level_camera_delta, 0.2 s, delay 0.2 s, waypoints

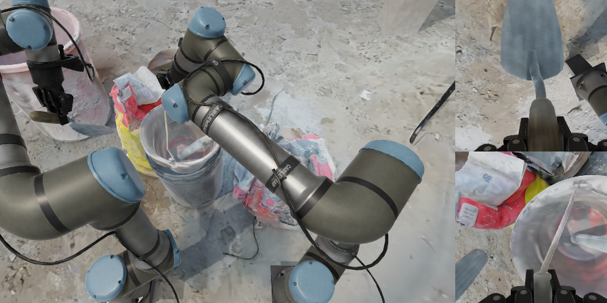R -164 624 600, -40 90 16, 89 43 -15, 17. L -490 632 510, -7 90 -42, 90 -13 -42, 30. Camera 1245, 1 84 54, 100 -1 0

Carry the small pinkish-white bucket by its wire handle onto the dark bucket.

R500547499499498500483 L501500500499499500470
